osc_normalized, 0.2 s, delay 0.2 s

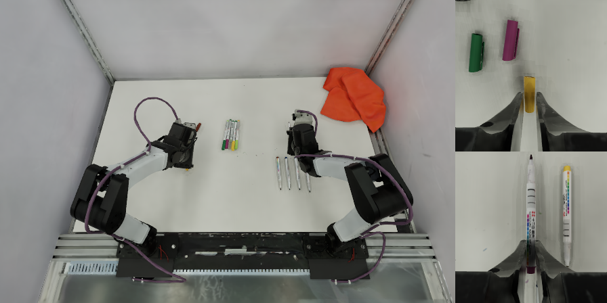R 378 -206 46, 82 2 -57, 1 -100 -1, 10. L 298 194 39, 48 -8 -87, -15 -99 1, 10. Camera -165 10 949, 49 3 -87, 1 -100 -3

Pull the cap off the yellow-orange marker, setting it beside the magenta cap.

[0.005, -0.013, -0.039, 0.000, 0.000, 0.000, 1.00, -0.018, 0.014, -0.043, 0.000, 0.000, 0.000, 1.00]
